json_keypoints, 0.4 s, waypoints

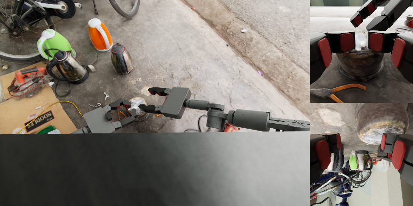R 556 47 109, 36 74 -56, -89 45 2, 106. L 503 129 104, 55 -80 -23, -83 -55 -4, 2. Base. Camera 139 1 974, 41 -1 -91, -1 -100 0
{"right": {"points": [513.0, -42.1, 176.4, 612.6, 19.0, 107.7, 499.9, 75.4, 110.2]}, "left": {"points": [437.4, 225.5, 131.2, 493.8, 122.7, 103.1, 512.5, 135.2, 104.1]}, "base": [0.0, 0.0, 0.000]}

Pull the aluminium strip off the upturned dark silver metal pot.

{"right": {"points": [514.2, -44.0, 176.2, 614.2, 15.4, 106.5, 501.5, 71.8, 106.9]}, "left": {"points": [436.1, 226.2, 136.7, 493.4, 124.0, 108.9, 510.0, 135.0, 110.0]}, "base": [0.0, 0.0, -0.001]}
